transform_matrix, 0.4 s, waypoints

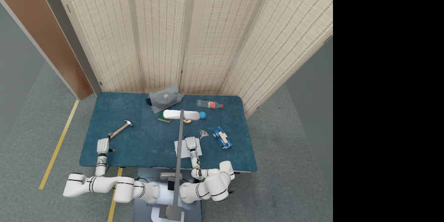R 389 -146 28, 15 38 -91, 91 30 28, 66, tips -38 85 129, -53 141 138, -39 80 76, -54 83 61, -64 75 55. L 324 417 192, 51 -40 -77, 86 21 46, 105, tips -2 57 150, 11 154 149, 18 84 88, 28 75 77, 50 74 67. Camera -84 33 1412, 49 0 -87, 2 -100 1
right matrix: -0.382 0.912 0.152 0.389 0.874 0.303 0.379 -0.146 0.300 0.277 -0.913 0.028; gripper: 0.066; thumb: -0.038 0.085 0.129; index: -0.053 0.141 0.138; middle: -0.039 0.080 0.076; ring: -0.054 0.083 0.061; little: -0.064 0.075 0.055
left matrix: 0.024 0.862 0.507 0.324 0.895 0.207 -0.395 0.417 -0.446 0.463 -0.766 0.192; gripper: 0.105; thumb: -0.002 0.057 0.150; index: 0.011 0.154 0.149; middle: 0.018 0.084 0.088; ring: 0.028 0.075 0.077; little: 0.050 0.074 0.067

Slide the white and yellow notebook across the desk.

right matrix: -0.375 0.917 0.139 0.350 0.877 0.302 0.374 -0.167 0.301 0.262 -0.917 0.028; gripper: 0.062
